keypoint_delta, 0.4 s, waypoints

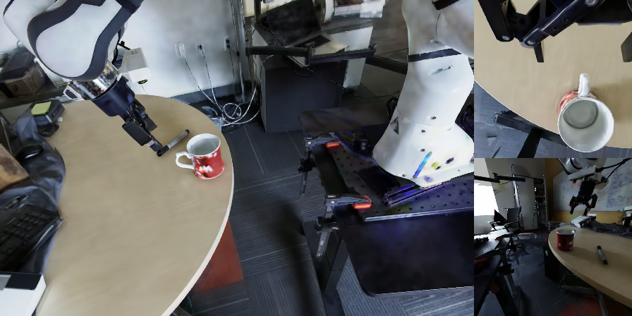R -237 407 513, 36 93 8, -35 5 93, 88. Camera 572, -7 69 72, 99 11 0

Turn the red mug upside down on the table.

R473535498525492522523480522
